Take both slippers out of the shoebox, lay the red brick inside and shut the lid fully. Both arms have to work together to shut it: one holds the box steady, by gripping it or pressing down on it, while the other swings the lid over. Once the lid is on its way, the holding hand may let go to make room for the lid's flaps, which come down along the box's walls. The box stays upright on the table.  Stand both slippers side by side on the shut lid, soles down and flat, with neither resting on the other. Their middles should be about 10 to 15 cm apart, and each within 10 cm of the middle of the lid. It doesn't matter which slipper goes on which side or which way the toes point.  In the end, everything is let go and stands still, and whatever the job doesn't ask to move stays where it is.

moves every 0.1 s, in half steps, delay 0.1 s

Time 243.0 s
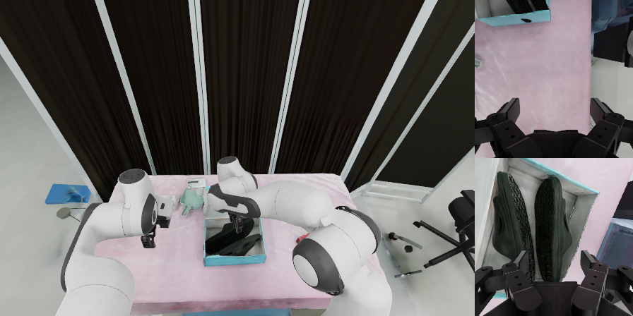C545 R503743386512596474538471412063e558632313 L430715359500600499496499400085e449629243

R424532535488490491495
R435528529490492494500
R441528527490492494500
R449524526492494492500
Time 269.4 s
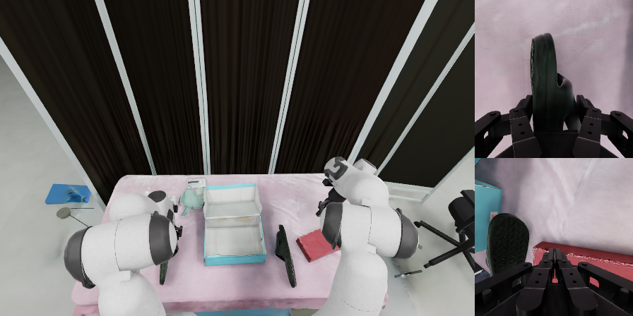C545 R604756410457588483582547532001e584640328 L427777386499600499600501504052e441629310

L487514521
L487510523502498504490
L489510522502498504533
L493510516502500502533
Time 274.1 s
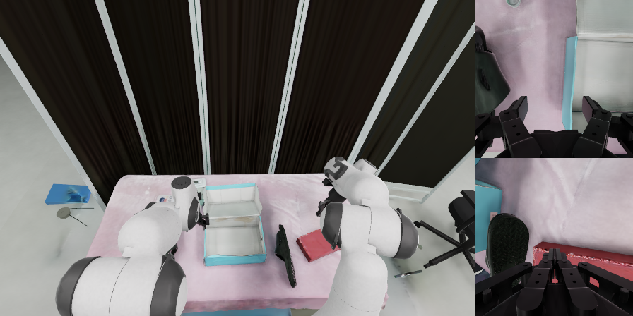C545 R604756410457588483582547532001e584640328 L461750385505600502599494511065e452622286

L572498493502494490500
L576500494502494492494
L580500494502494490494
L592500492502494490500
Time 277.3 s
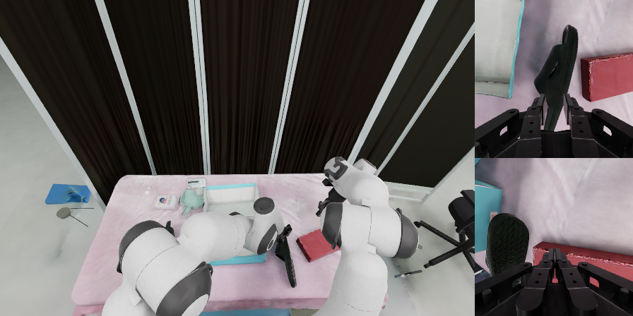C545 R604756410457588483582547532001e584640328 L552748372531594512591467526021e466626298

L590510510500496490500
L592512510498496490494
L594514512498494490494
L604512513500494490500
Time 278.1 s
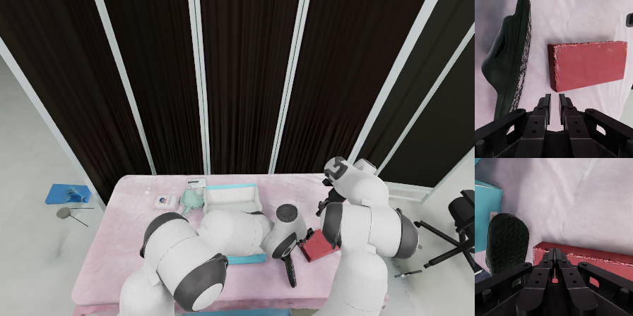C545 R604756410457588483582547532001e584640328 L575748369537592514587461529010e474631305

L587512516500496492500
L591514514500496492494
L595516514500496492494
L605514515502494490500
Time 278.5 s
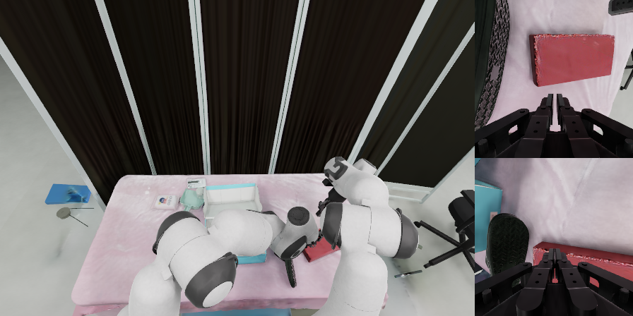C545 R604756410457588483582547532001e584640328 L587748368539591515586458530004e479634308

L589516516500496492500
L593522516500496494500
L595528520500496494500
L601530525502496494498
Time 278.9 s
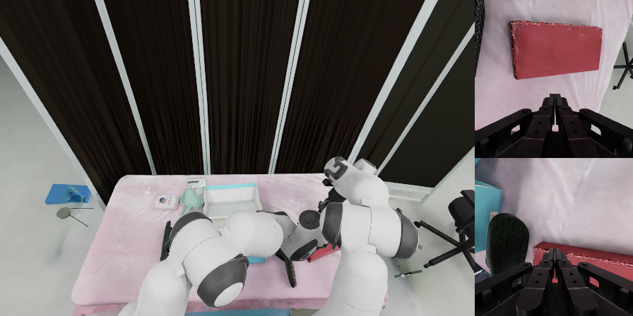C545 R604756410457588483582547532001e584640328 L598748366542589516584455531002e486638309

L587530522
L581532524
L573532525
L565530529
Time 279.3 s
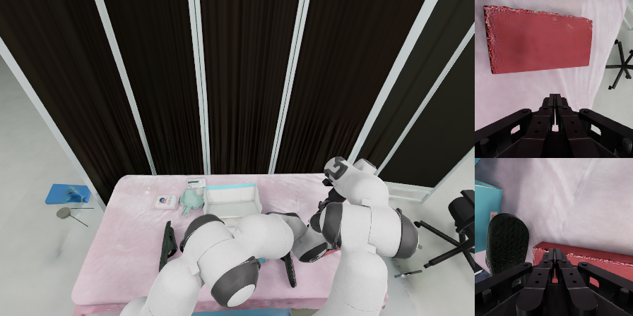C545 R604756410457588483582547532001e584640328 L609750366544588517582453532002e492643310

L557528529
L549528526
L543526524
L537524522
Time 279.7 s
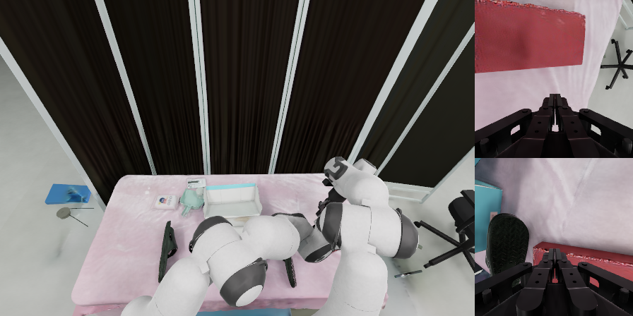C545 R604756410457588483582547532001e584640328 L615753367545588517582452532002e497647312

L535522522
L533520520
L531520519
L525520519
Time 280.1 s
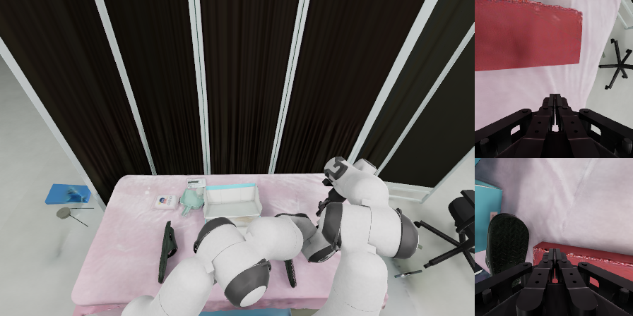C545 R604756410457588483582547532001e584640328 L619754367545588517582452532002e499649312

L519518521
L515518521
L513516521
L511516519
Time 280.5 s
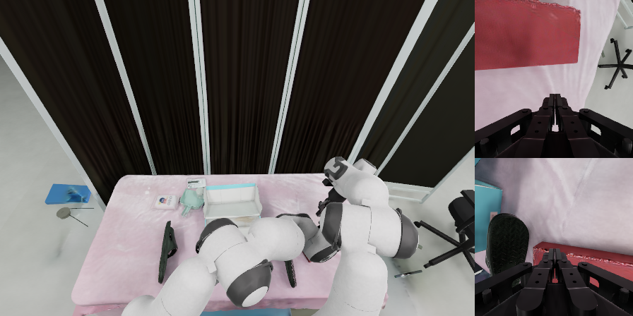C545 R604756410457588483582547532001e584640328 L620754367545588517582452532002e500651313

L511514517
L511512515
L510508510
L506504506
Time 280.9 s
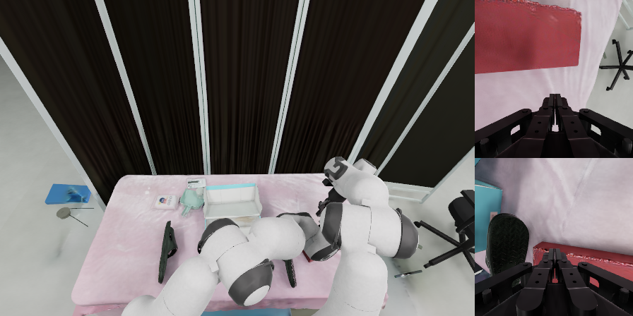C545 R604756410457588483582547532001e584640328 L621756369544588517582453532002e501652313

hold
hold
L498496498
L498498498
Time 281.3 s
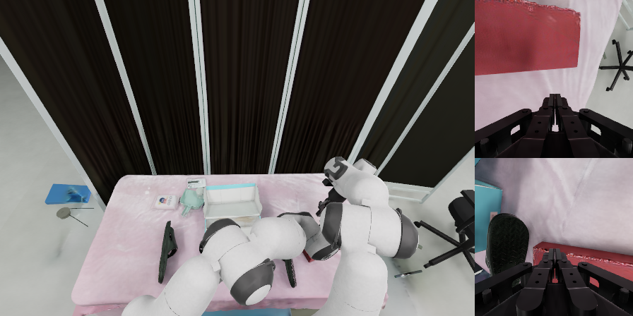C545 R604756410457588483582547532001e584640328 L622756370544588517582453532002e502654314

L496498498
L496498498
L496498498
L496498498
L496498498
L496498498
R498530498 L494528498
R498560498 L494558496
R498576498 L494576496
R498594498 L500592496
R496594498 L504594500
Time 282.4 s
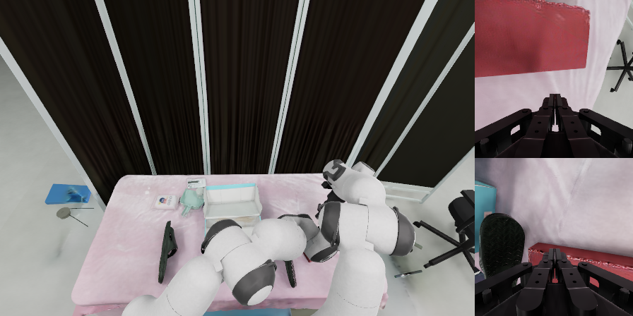C545 R604762409457588482583547531001e584643331 L620762369542589517583455532002e504656314

R496584498 L508586502
R496564498 L510566504500500494498
R498548494 L512550511502502494498
R500536494506500502499 L513536517502502492498
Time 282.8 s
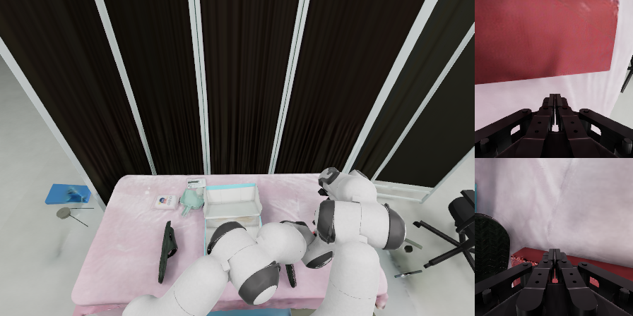C545 R604775409458588480583547531001e584648336 L619775368541590516584456533002e507661316

R500530492506500502499 L513530521502502492498
R500526490506500502499 L513528521502502492498
R498524490506500504499 L513526521502502492498
R498522490506500504499 L513524521502502492498
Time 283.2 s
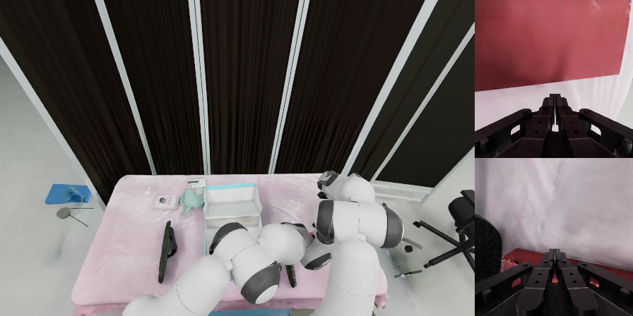C545 R605779408458589480583546531001e585650338 L619779369541590516583456534002e508664317

R498520492506500504499 L511524521502502492498
R498520492506500502499 L511522521502504494498
R496518494506500502499 L511520521502504494498
R494514494506500502499 L511514519502504492498
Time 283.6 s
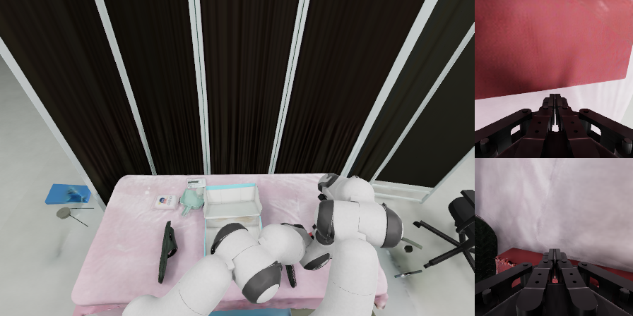C545 R605782407458588481583547531001e585650338 L619782370541590516583456534002e509666318

R494508496506500502499 L511510517502504492498
R494504498506500502499 L511508515502504492498
R494502498506500502499 L513506513502504492498
R494502498506500502499 L514504511502504492498
